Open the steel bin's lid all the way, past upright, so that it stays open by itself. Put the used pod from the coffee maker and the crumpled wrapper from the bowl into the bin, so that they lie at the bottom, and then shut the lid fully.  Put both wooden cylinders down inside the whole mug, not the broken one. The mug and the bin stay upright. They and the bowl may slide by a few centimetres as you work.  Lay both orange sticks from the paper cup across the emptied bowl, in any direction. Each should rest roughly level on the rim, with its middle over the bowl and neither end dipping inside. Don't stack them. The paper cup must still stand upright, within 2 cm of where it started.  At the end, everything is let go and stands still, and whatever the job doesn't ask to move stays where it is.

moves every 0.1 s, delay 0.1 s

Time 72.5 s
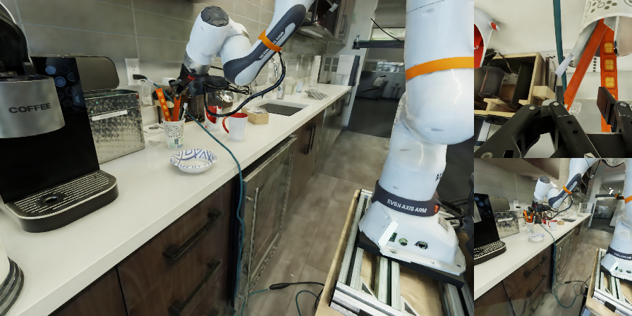C524 R445538468457564564425513436040e570451390

R453490497515502509500
R469492505510503506500
R482493511507503503500
R492494514505503502500
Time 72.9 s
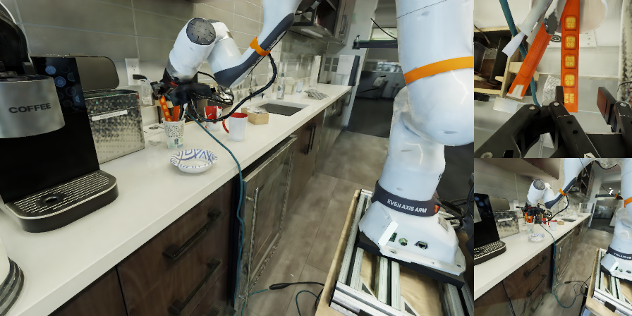C524 R434537464451554568424513436040e564453389

R497494514504503501500
R498494512504503501500
R497495510503503500500
R497497508503503500500
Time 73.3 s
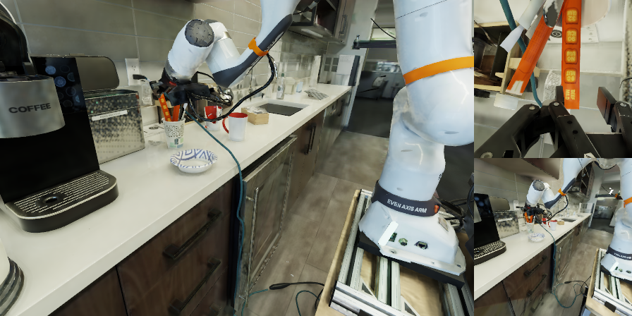C524 R434535466452553570423514437040e563454389

R498499505
R499501502
hold
hold
